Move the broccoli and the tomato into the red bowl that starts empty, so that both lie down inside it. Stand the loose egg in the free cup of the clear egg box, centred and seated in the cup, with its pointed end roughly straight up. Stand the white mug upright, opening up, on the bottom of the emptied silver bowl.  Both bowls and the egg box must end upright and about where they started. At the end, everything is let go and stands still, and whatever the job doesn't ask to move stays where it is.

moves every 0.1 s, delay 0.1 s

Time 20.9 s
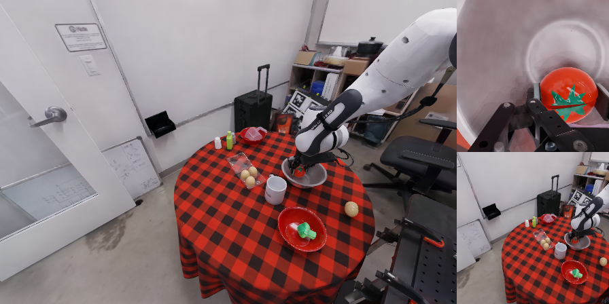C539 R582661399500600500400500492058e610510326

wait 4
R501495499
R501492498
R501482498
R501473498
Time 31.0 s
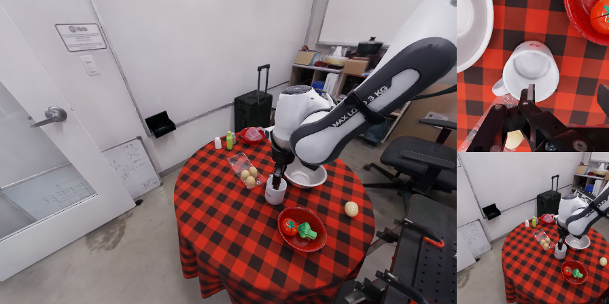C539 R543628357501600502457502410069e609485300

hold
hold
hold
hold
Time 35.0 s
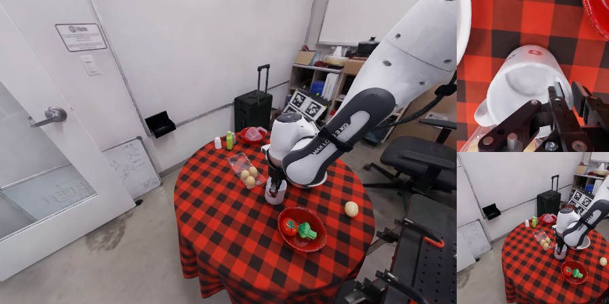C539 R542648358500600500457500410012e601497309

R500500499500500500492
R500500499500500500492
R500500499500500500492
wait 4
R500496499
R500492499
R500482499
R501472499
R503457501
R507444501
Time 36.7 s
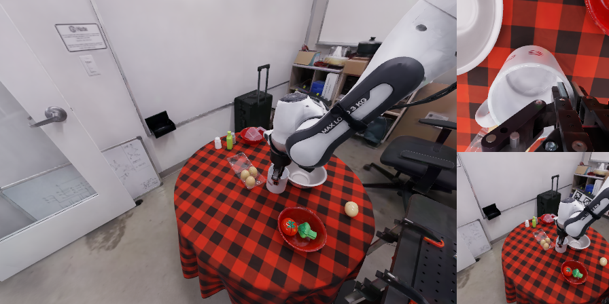C539 R545633363500600503456503410008e607489305

R578469535497499500492
R576480534497499501492
R563489527497498501492
R550493521497498501492
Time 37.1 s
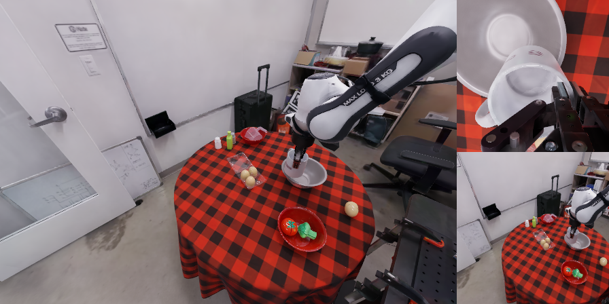C539 R567626377502600503455503411008e618483305

R532493512497498502492
R520493507497498502492
R509492502498498502492
R503492499498498502492
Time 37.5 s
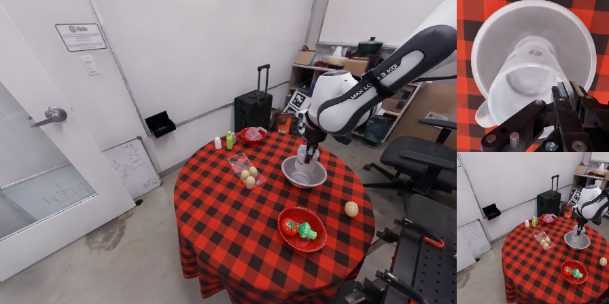C539 R579626383502600502456502410008e622483307

R500492497498499502492
R500492497498499502492
R500492497498499502492
R500492497498499502492
R500492497
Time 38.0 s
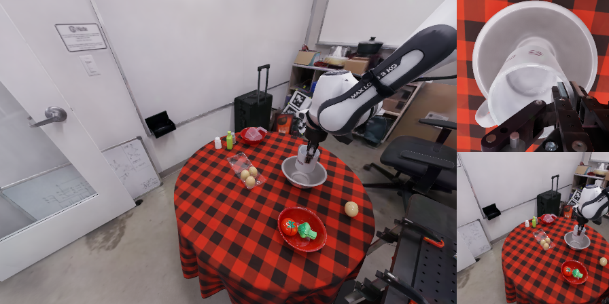C539 R579626383501600501456502410008e622483307

R501492498
R501493498
R500496498
R500498498
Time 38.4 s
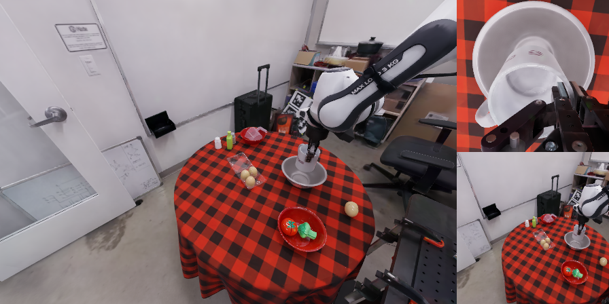C539 R579625383501600500457500410008e623482307

R499501498
R499502499
R500501500
hold
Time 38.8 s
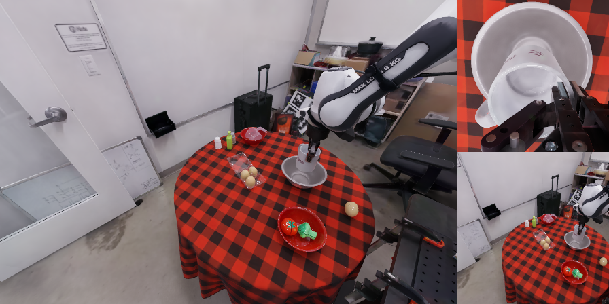C539 R579624382500600500457500410008e623482306

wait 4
R499507501
R499514501
R499527502
R499540503
R498547505
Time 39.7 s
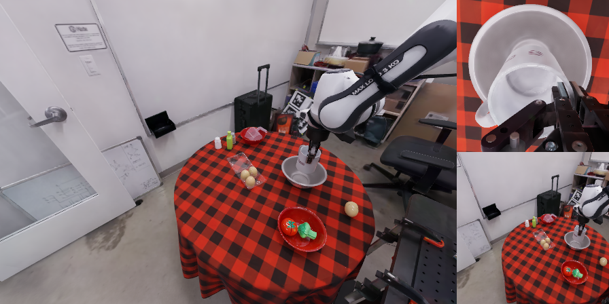C539 R580628381501600499457499410008e622484308

R498549506
R498544508
R497539510
R497532512
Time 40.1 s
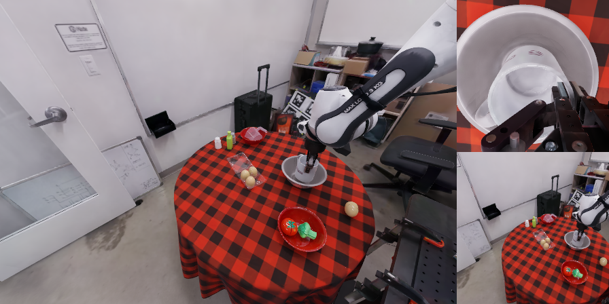C539 R580639379500600498457498410008e620488313

R497527513
R498522513
R498518512
R499514512
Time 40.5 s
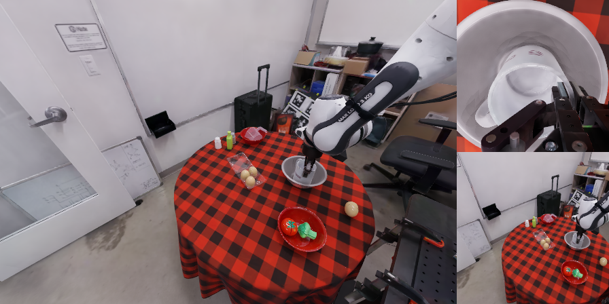C539 R579645380500600498457498410008e618492316

R499511511
R500509511
R500508511
R500508510
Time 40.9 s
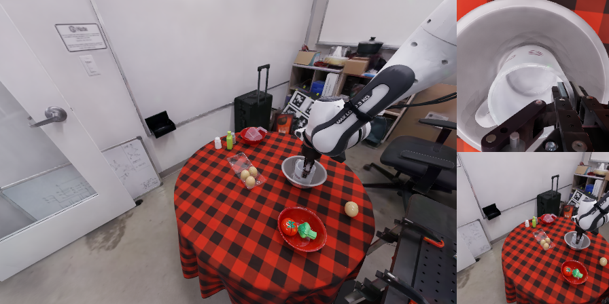C539 R579646380500600498457498410008e618493317

R500507508
R500506506
R500503503
hold
